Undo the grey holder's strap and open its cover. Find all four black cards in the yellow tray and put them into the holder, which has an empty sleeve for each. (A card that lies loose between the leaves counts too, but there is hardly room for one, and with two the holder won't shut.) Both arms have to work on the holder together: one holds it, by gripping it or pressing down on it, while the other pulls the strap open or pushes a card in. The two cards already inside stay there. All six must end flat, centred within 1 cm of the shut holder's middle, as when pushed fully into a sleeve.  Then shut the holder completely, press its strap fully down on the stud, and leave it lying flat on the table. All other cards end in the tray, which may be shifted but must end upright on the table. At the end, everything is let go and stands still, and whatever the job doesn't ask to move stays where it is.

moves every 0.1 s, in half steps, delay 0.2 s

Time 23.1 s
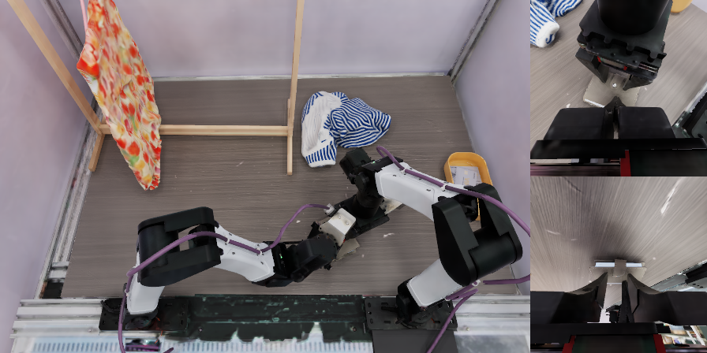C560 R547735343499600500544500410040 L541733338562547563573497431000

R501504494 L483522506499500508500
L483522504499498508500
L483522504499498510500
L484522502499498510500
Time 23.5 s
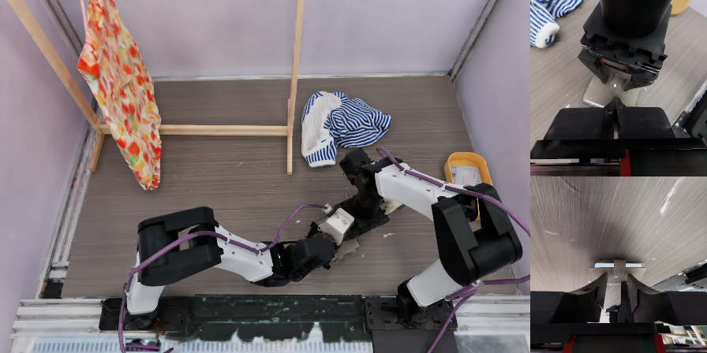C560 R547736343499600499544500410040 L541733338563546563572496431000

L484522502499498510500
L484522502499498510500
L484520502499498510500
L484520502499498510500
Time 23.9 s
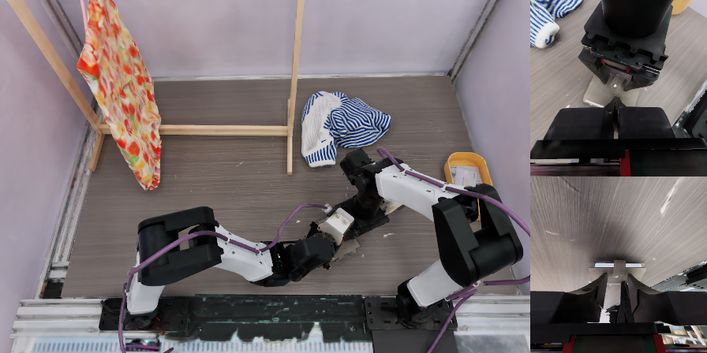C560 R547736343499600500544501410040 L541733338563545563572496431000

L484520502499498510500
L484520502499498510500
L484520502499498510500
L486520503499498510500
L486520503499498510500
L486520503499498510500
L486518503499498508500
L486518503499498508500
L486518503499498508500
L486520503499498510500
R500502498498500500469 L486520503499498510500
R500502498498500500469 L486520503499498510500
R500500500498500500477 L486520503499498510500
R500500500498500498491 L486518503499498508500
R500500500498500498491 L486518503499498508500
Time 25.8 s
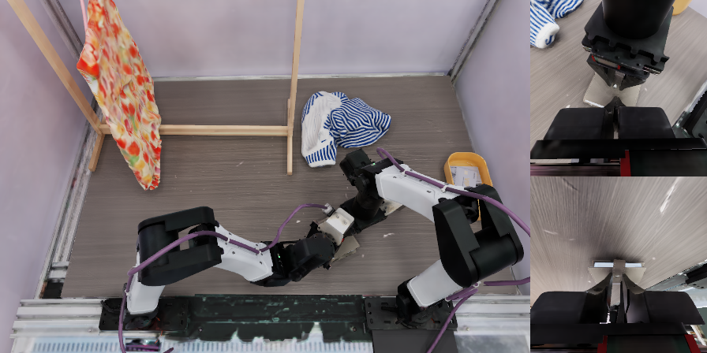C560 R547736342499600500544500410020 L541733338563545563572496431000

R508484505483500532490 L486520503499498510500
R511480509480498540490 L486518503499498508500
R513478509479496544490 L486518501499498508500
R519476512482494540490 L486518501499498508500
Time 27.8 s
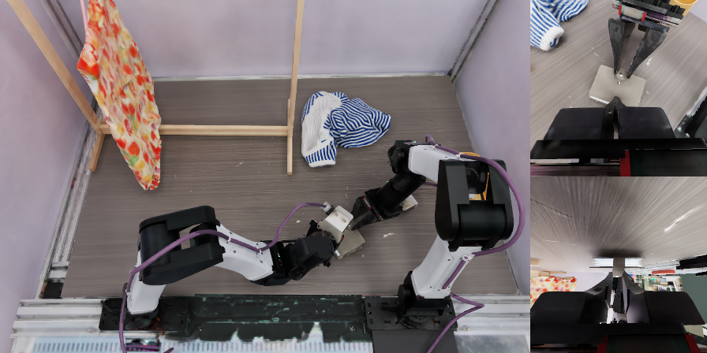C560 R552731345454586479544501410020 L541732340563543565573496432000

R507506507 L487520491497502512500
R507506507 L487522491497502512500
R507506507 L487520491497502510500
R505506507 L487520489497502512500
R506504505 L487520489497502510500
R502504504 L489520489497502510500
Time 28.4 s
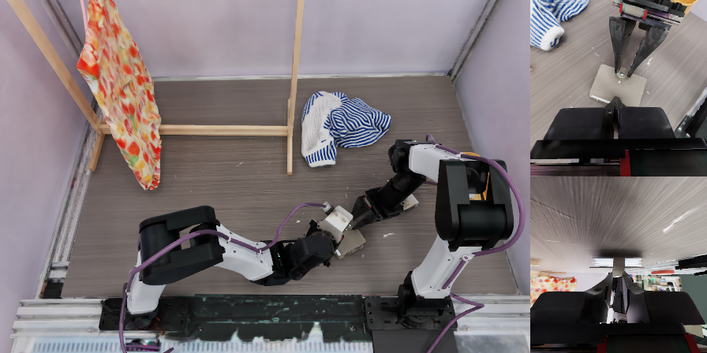C560 R552731345455587479544501410020 L541732340562544565573497432000

R502502504 L489520489497502510500
R500502504 L489518489497502510500
R500502504 L489518489497502510500
L489520489497502510500
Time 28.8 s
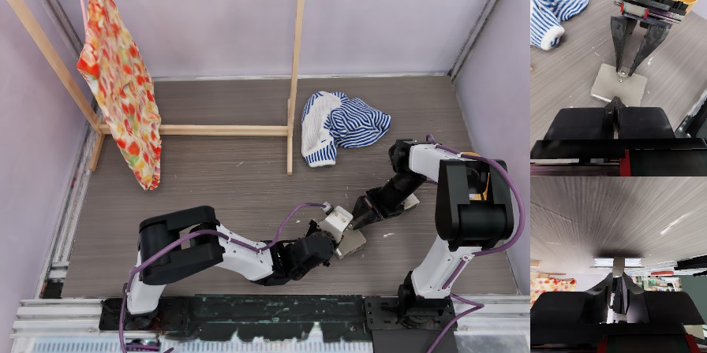C560 R553732345457588479544500410020 L541732340562544565573497432000

L489520489497502510500
L489518489497502510500
L489518489497502510500
L489518489497502510500
L489518489497502510500
R498500500500502502518 L489518489497502510500
R498500500500502502518 L489518489497502510500
R494498499498500504515 L489518489497502510500
R477488490495498512500 L491518489497502508500
R471484487494498516500 L491518489497502508500
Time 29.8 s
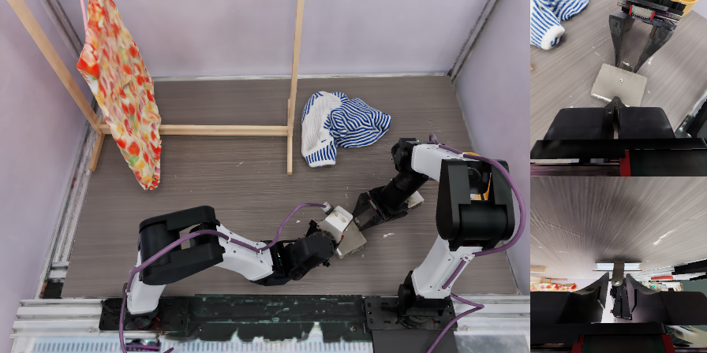C560 R557734347462591482543500410035 L541733340562544565573497432000

R473486487494500516500 L491518489497502508500
R473486485492500515500 L491518489497502510500
R492478497495496510500 L490512477495500510500
R513468511498494502500 L487504465495496508500
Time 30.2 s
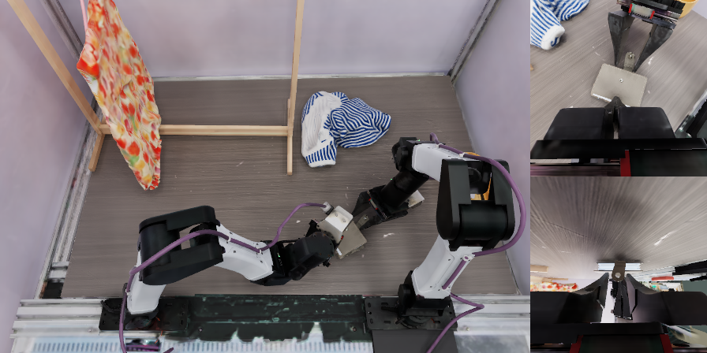C560 R556733348461590482543501410036 L541733340562544565573497432000

R523470530505494490488 L480506460495496508500
R524474541510492481488 L474506455495496508500
R516492542511496471467 L468508457495500506500
R506506543514496463475 L468510457494504503500
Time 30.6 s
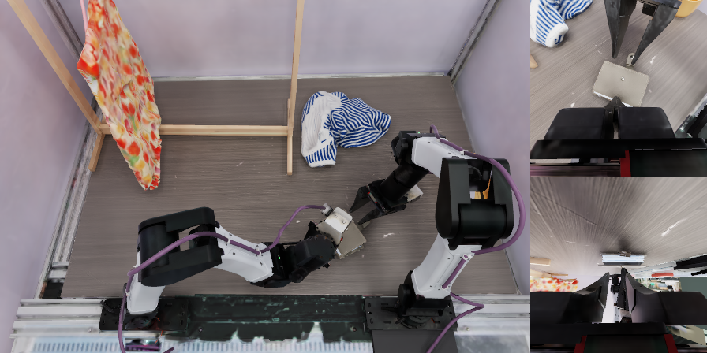C560 R555729351460590482545502411029 L539733339559545568576499435000

R501512530509498469486 L474500459494504499500
R500500500500500500500 L500500500500500500500
R500500500500500500500 L500500500
L506500503
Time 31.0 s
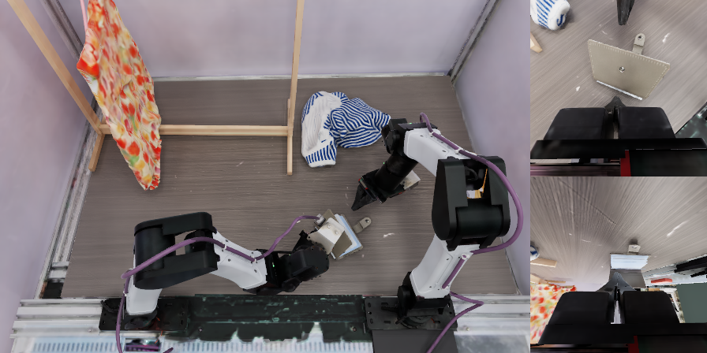C560 R554728355471594485549501413000 L532738336553551568576507435000

L506498501
L506498501
L506498501
L506498501
R503514486503502492500 L501472494499508490500
R504526476503506488500 L493446489496514483500
R505534466505508486500 L477434468496514481500
R505534468508512485500 L473422447496514480500
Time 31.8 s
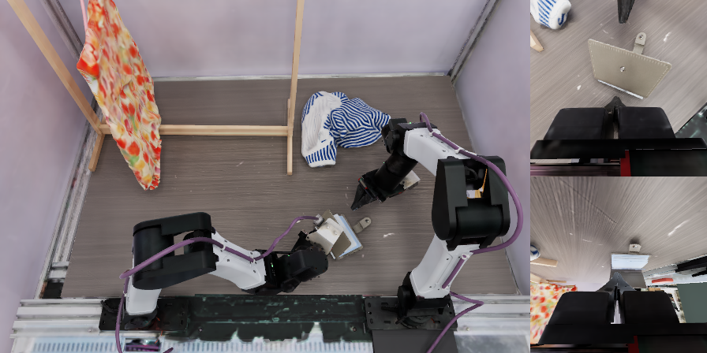C560 R554729354471594484548500412000 L529738335553551568576507435000

R505524486511510487500 L499418446499512474500
R500522496511508491500 L508416439499510470500
R498522498511508495500 L520412440500508462500
R499524494508506497500 L522410442500504458500
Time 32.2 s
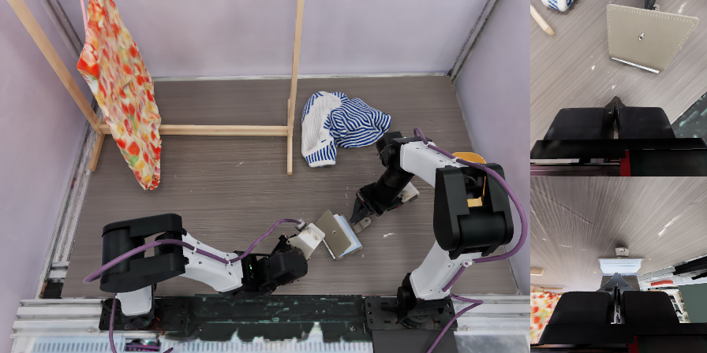C560 R554732348475596484546498411000 L517738331550557565573512433000

R499516494508504497500 L536410457499502454500
R502508502508504497500 L546412466499498452500
R501504506508504497500 L551412473499498450500
R504502504508504497500 L551414471497498449500
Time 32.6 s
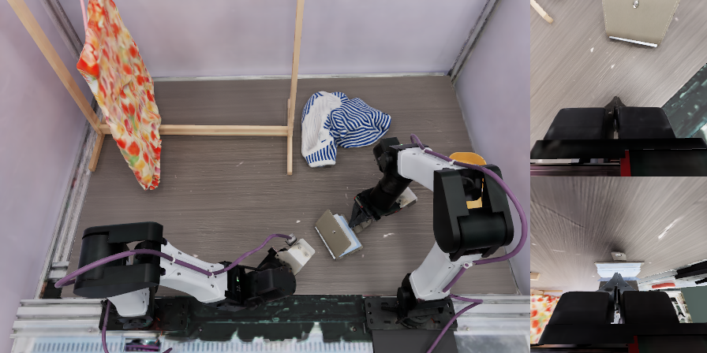C560 R553735346476596485545497411000 L510738323550559563569516430000

R504502504506504499500 L551416473497498449500
R504502502506504499500 L557416474497498447500
R504502502 L559418476497498447500
R504502502 L561418476497498447500
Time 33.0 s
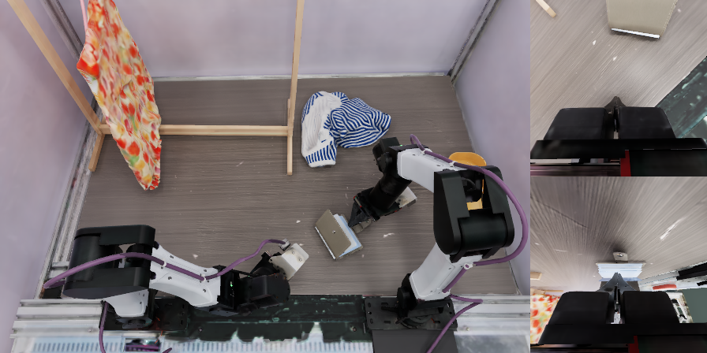C560 R553735347476596487544499410000 L506738321549559564570517430000

R504502502 L561420474495500447500
L563420476495500449500
L566420479493500449500
L572420481493500449500
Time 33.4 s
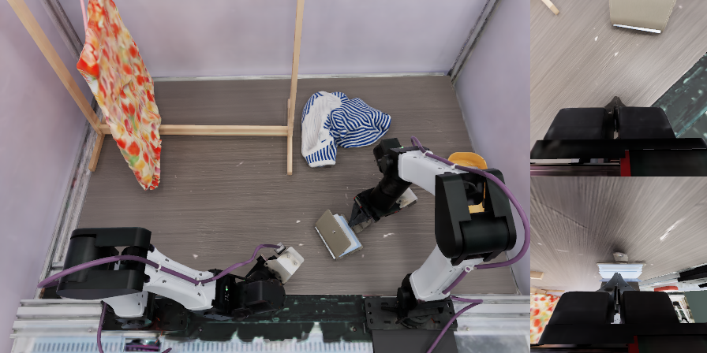C560 R553736347476597489543501410000 L503738320549558565570518431000

L574420483493500449500
L574420483493500449500
L574420483495500449500
L574422483495502451500
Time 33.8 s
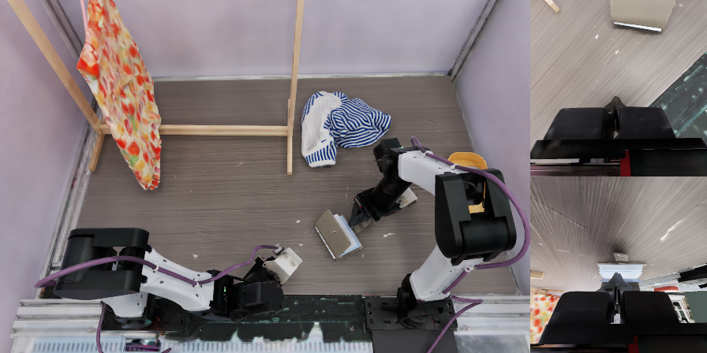C560 R553736347476597489543501410000 L503738319549558565570517431000

L569430489496500455500
L561440496498500462500
L555452497497500468500
L548458499499500472500
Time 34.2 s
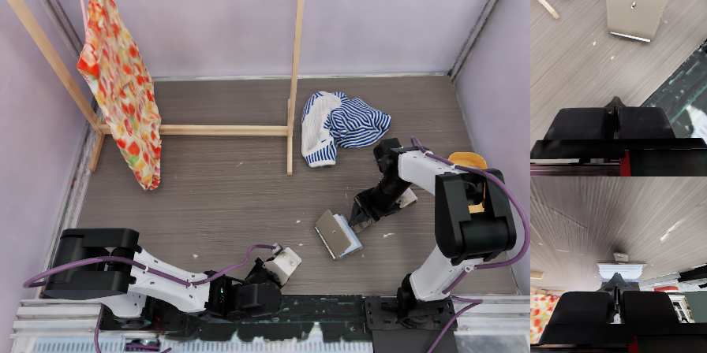C560 R553736347476597489543501410000 L506733317555554564572509431000

L542462498498500476500
L534470499500500480500
L522480500499500488500
L510490499501500494500
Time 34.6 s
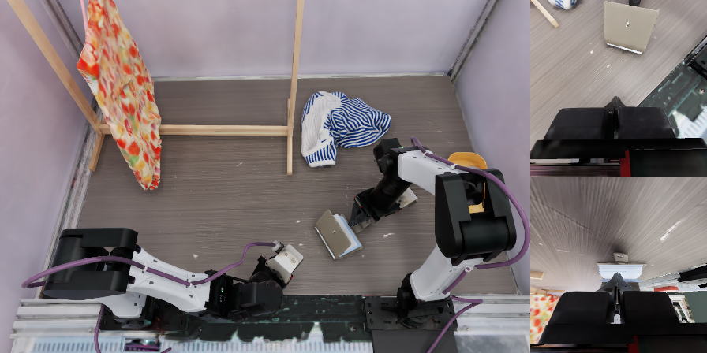C560 R553736347476597489543501410000 L510730317559550564572503431000

L504498500
hold
L496504500
L496504500
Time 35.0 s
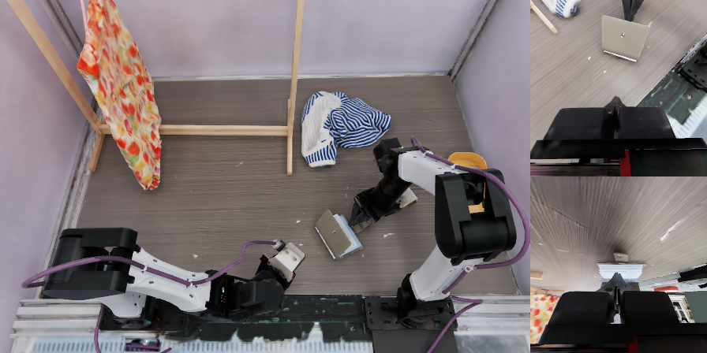C560 R553736347476597489543501410000 L513728317561547564572499431000

L496504500
L496504502
L496504502
L496504502
L496504502
L496504502
R483500490 L496504502
R468502483 L496504502
R450496475 L496504500
R438486478 L498504500
R432476481 L498502500
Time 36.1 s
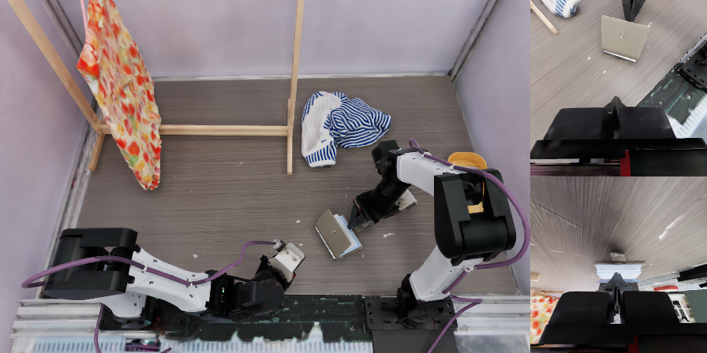C560 R552736345477596487544498410000 L513728317561547563572499431000

R430472481504504500500
R428470481504506500500
R426470476502506502500
R426476474502508502500
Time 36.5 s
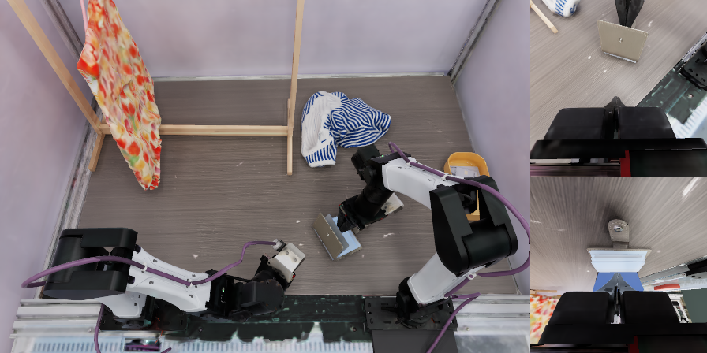C560 R542734341478597488546499411000 L512728317561548563572500431000

R428480477500508502500
R445484486502510502500
R448492493502510502500
R452496499504508504500
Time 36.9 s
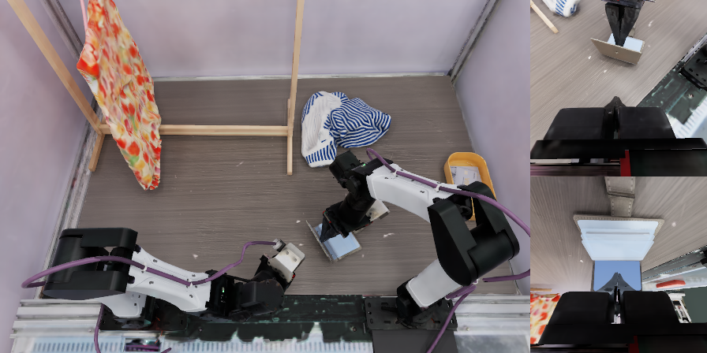C560 R533732335479597487547498412000 L512728317561548564572500431000

R448500499506506505500
R456502502506504505500
R463508504506506505500
R469514505504504504500
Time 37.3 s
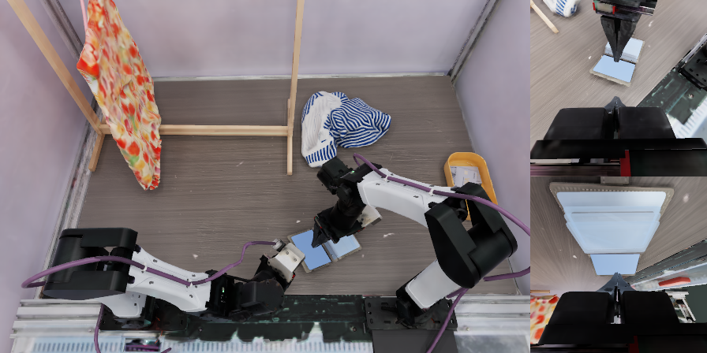C560 R528732332480597486545497411000 L512728317561548564572500431000

R474518503
R476522502
R476520500
R476520500
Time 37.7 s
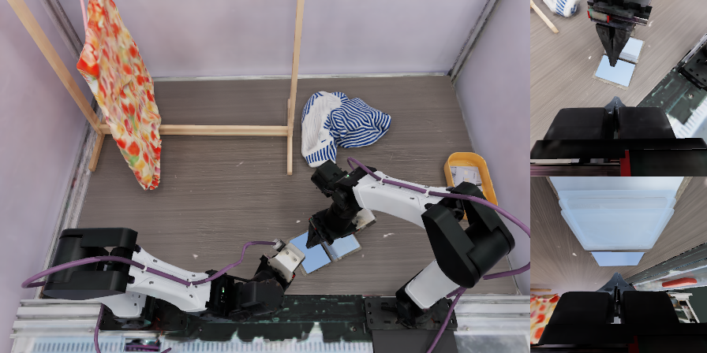C560 R525733332479597488544498410000 L512728317561548564572500431000

R478516502
R480512502
R483508504
R486506503
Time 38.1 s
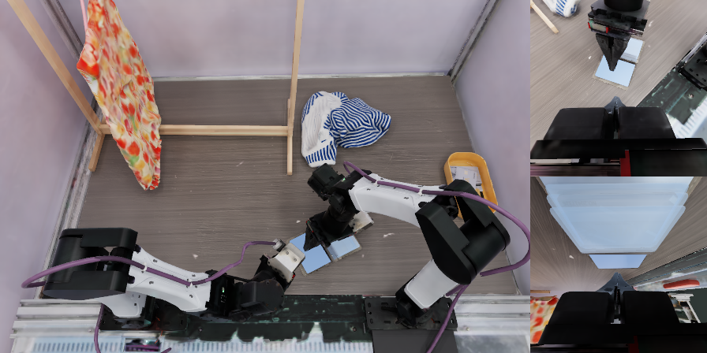C560 R524735331479597488544498410000 L512728317561548564572500431000

R488506503
R488506501
R490504501
R492502501
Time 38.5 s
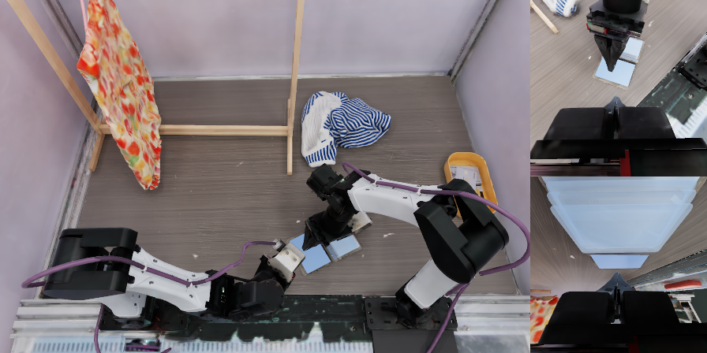C560 R523736332478597488544499410000 L512728317561548564572500431000

R496500502
hold
hold
hold
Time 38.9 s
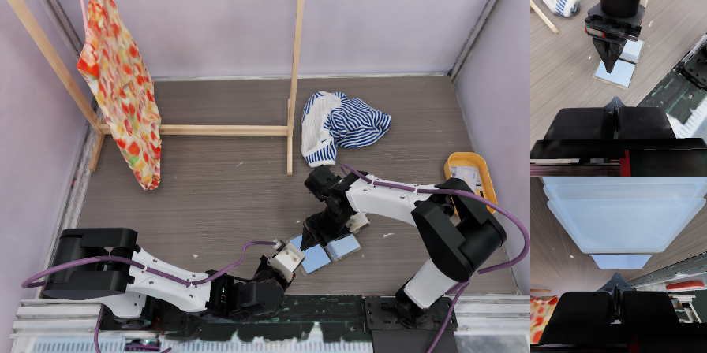C560 R522736332478597489544500410000 L512728317561548564572500431000

hold
R517456508503500492500
R537412516508500483500
R577392536514476481514
R611384557522452484510
R654410564522428482519
R679436554516412478509
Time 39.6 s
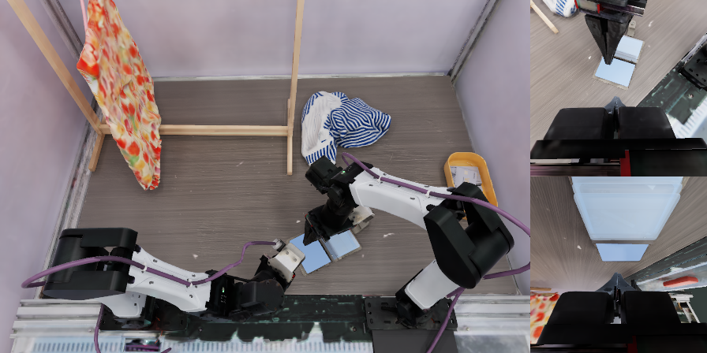C560 R525727335481598492547501412006 L512728317561548564572500431000

R682444546516398478518
R680442550518390480512
R678446552518386480519
R677450554516384480511
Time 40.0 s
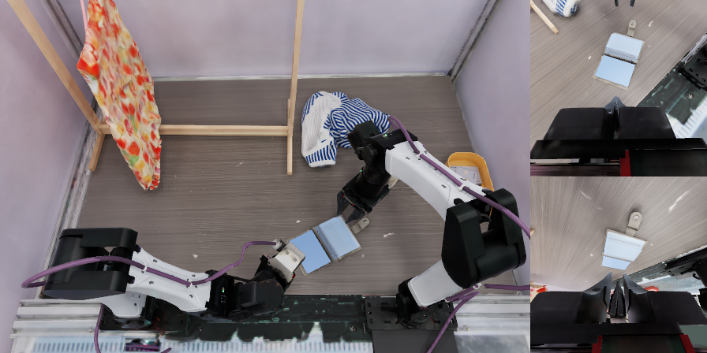C560 R549717347489599498571506430027 L512728317561548564572500431000

R677462556516390482516
R675472558516394482509
R671490555512420485507
R665502555507444489500
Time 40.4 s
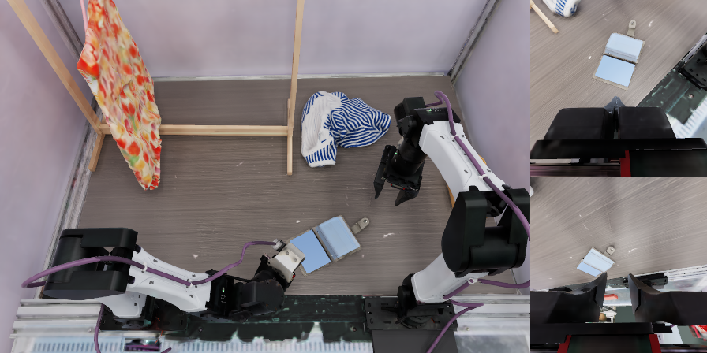C560 R577712357496600504596505473049 L512728317561548564572500431000

R659516556505464492500
R659526560507476493500
R655530562511480495500
R654532564513484493500
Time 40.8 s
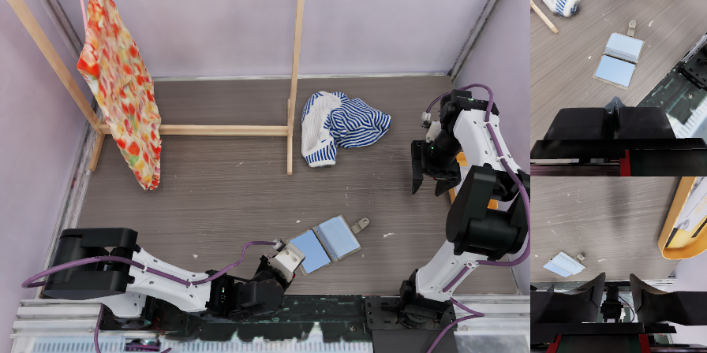C560 R597715361497600501599503490050 L512728317561548564572500431000

R654530566513486493500
R656532566513488493500
R611516551511488493500
R569500533511490495500
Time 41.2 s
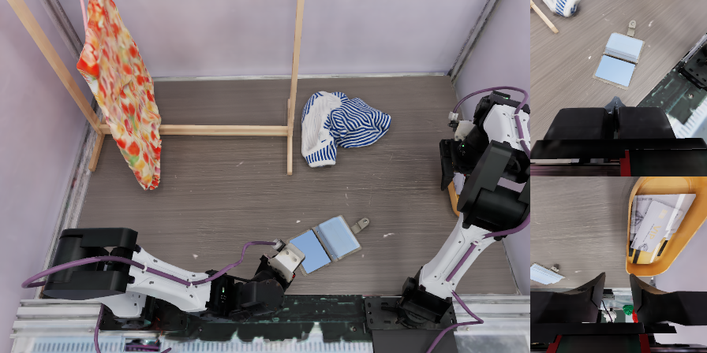C560 R621724369497600501600503493050 L512728317561548564572500431000

R528484519509490495500
R516476518511492495500
R516476518511494495500
R516476518511496495500
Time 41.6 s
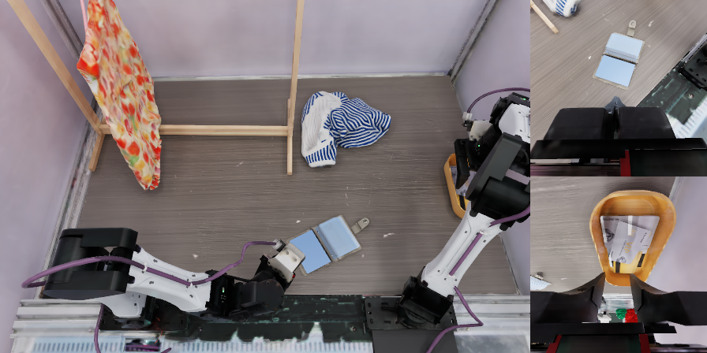C560 R628728371497600502600503495050 L512728317561548564572500431000

R515476516509496495500
R511480513508498497500
R503488506
R500492500
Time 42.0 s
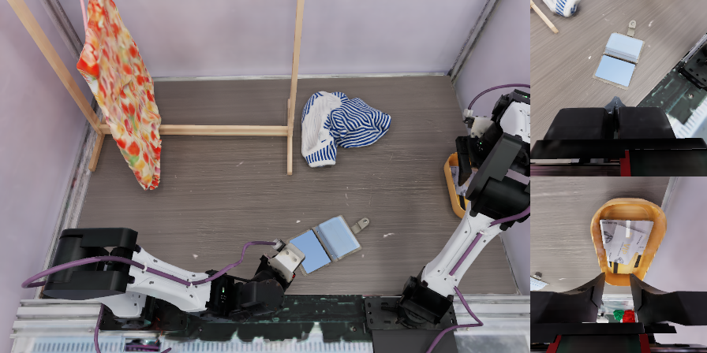C560 R630726373499600505600501497050 L512728317561548564572500431000

R500492500
R500492500
R500494500
hold
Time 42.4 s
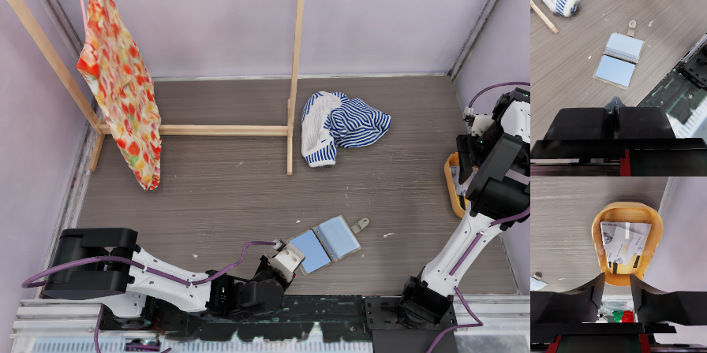C560 R630725373499600506600501498050 L512728317561548564572500431000

hold
R500504496
R500504496
R500504496
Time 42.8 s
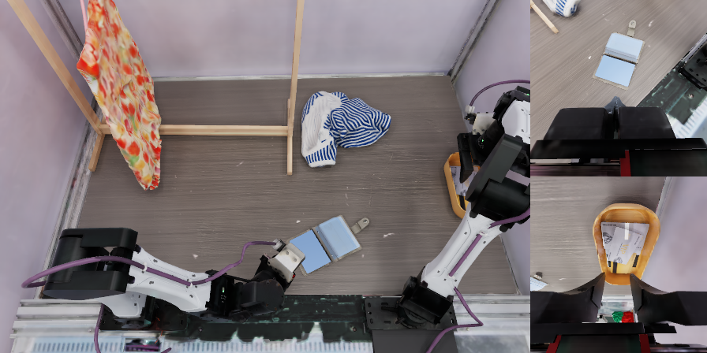C560 R630724374499600507600501498050 L512728317561548564572500431000

R498504496
R498504496
R500518496
R502532496
R502544496
R502552496
R504556498
R504560500
R504552498
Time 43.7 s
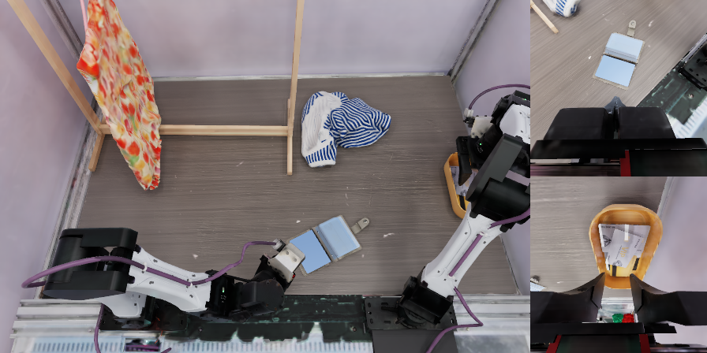C560 R630728374500600508600500497050 L512728317561548564572500431000

R502544498494500503500
R492538495492500503508
R483536492491500505508
R477534492491500505514
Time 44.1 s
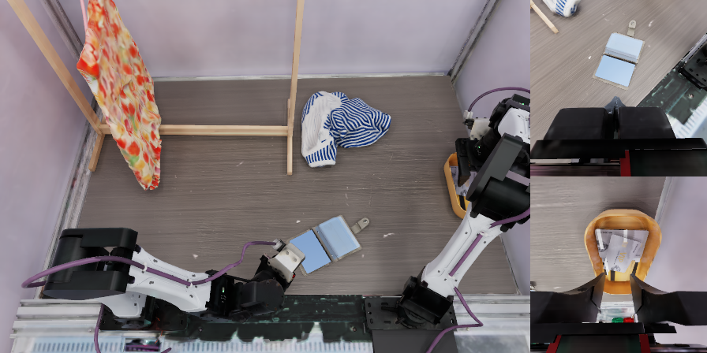C560 R631730374501600510600499497051 L512728317561548564572500431000

R471532489491500505509
R477528492492500503524
R480522496494500503518
R482518500496500502513
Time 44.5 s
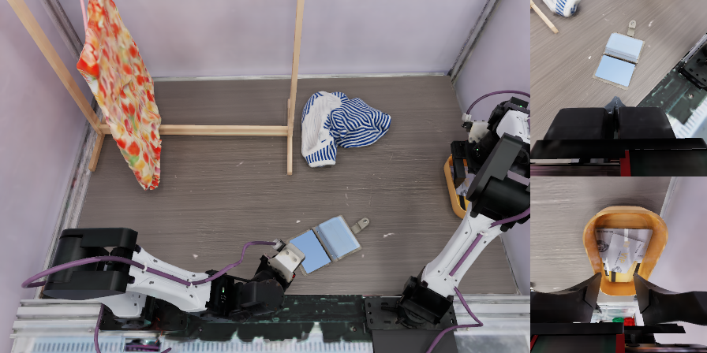C560 R630732373500600508600500497068 L512728317561548564572500431000

R484518498
R484518498
R484516498494500503500
R470516501494484503500
